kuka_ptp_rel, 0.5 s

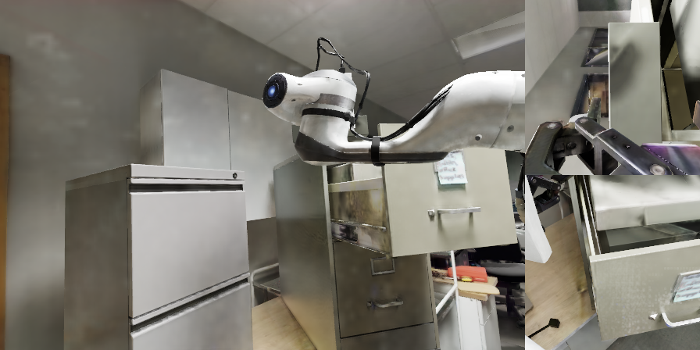R joints 21 -17 -5 -90 -92 86 -15, 458 -174 794, 20 -98 -1, 3 1 -100, 87. Camera 56 522 591, 73 -68 8, -68 -73 -5

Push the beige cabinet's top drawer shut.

PTP_REL {A1 5.47, A2 -4.10, A3 11.87, A4 2.28, A5 12.89, A6 -17.49, A7 -13.07}
GRIP(43.5)
